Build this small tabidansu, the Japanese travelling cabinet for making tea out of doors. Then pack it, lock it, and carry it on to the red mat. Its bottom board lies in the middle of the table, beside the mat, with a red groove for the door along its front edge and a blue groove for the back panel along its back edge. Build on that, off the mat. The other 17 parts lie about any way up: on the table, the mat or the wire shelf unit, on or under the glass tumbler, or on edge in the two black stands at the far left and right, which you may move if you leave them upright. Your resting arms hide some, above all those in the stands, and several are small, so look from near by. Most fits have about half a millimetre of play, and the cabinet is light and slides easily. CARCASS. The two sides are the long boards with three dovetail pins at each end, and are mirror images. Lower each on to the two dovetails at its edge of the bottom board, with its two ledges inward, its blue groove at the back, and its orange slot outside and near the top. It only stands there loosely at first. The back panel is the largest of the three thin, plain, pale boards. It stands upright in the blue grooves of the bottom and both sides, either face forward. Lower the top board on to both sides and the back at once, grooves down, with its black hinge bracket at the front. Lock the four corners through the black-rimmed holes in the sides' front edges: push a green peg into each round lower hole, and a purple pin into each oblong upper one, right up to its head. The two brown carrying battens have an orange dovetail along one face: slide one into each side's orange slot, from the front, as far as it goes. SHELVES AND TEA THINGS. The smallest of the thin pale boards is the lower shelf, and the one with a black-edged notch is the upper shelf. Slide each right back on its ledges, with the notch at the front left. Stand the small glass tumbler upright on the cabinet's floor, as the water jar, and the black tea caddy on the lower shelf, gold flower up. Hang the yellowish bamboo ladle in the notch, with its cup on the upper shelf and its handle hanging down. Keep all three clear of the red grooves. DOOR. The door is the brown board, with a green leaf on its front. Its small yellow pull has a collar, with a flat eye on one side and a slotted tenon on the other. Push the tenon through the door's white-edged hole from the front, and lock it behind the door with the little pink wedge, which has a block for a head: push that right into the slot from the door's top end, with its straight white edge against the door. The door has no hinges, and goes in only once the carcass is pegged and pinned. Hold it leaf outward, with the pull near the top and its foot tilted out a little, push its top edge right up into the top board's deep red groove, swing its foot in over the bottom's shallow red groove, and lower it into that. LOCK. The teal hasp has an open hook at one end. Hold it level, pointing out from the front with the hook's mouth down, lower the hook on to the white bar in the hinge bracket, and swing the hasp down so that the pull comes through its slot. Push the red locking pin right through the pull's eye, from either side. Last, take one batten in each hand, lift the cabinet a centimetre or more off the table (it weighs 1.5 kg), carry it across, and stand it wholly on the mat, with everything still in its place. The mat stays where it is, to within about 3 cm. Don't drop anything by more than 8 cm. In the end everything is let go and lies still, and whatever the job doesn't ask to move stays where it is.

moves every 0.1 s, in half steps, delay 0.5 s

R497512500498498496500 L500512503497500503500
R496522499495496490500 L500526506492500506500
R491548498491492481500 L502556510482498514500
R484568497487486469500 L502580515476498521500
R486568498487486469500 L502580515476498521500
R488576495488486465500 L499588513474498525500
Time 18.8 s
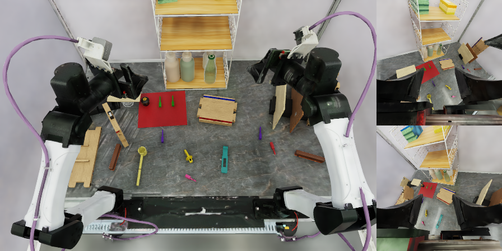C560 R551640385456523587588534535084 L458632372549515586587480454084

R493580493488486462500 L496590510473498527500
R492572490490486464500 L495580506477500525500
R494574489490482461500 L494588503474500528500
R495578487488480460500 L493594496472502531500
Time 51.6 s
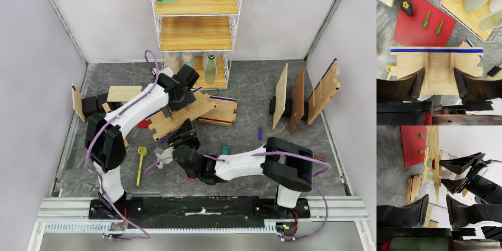C560 R494697367472524593474405516050 L485700389487583553586483548078

R485510522
R487510520
R487508520
R487510520500498500500
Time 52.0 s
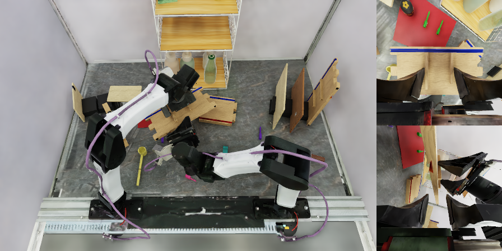C560 R494698371474524593473405517050 L485700389487583553586483548078

R485512522
R485512522
R490512518
R492510515
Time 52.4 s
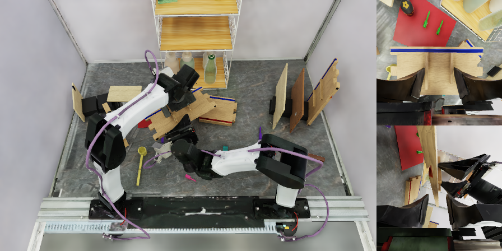C560 R493699373473524593473405517050 L485700389487583553586483548078

R493508510
R492508509
R492508509
R493508507
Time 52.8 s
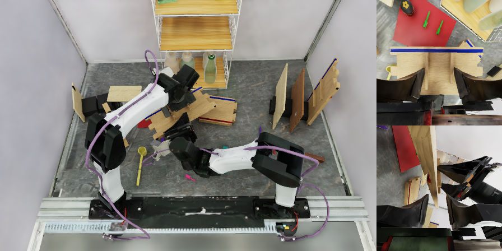C560 R492699375474524594474405517050 L485700389487583553586483548078

R495508506
R496504504
hold
hold
hold
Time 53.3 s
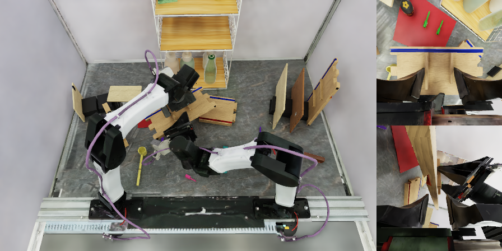C560 R491700376474524593474405517050 L485700389487583553586483548078

hold
hold
R501502499500500500460
R501502499500500500460
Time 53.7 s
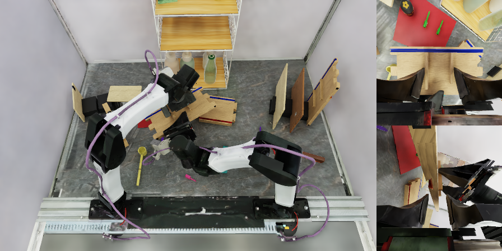C560 R491700376472524593473405516050 L485700389487583553586483548078

R501500499500500500462
R501498499500500500488
R501498499500500500488
R501498499500500500488
hold
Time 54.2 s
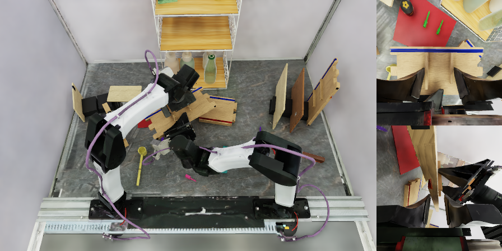C560 R491700376472524593473405517012 L485700389487583554586483548078

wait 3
L501500499500500500514
L501500499500500500506
L501500499500500500506
hold
hold
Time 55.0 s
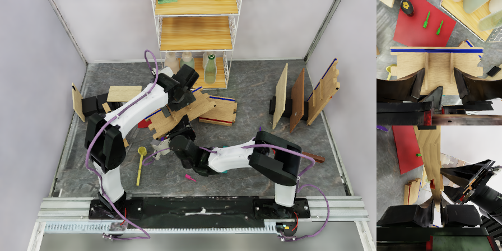C560 R491701376472524593473405516012 L485700389487583554586483548078

hold
hold
hold
L499498501
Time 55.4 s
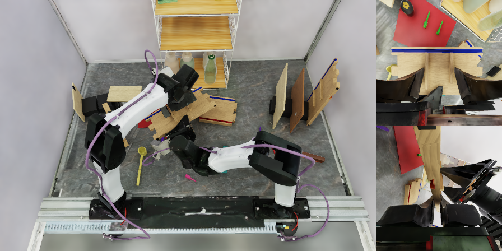C560 R491701376472525593472405517012 L485700389487583554586483548082

L499496501
L496490502
L494482503
L489466503
L483452504
L466436504500500497500
L450432501497500497500
L431430499497502492500
L419428500496504486500
L415440501495506479500
L417450503493508475500
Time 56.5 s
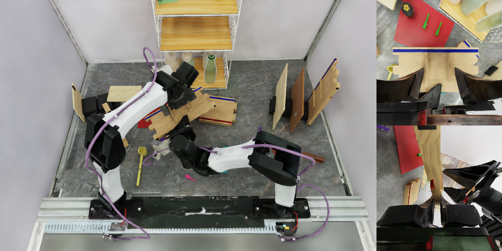C560 R491701376472525593472406517012 L484695390488583555586481548082

L439470502492510479500
L450482501490512478500
L463490499492514479500
L465490500493514478500
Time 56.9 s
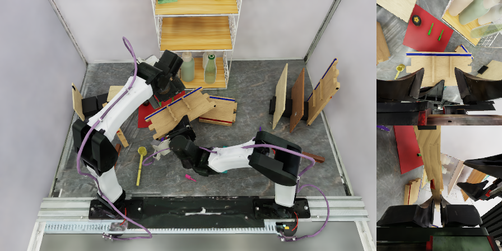C560 R491701376472525593472406517012 L472684391493583555583474550082

L467490500495512482500
L477492498496512483500
L486498498496512486500
L487498499495510487500
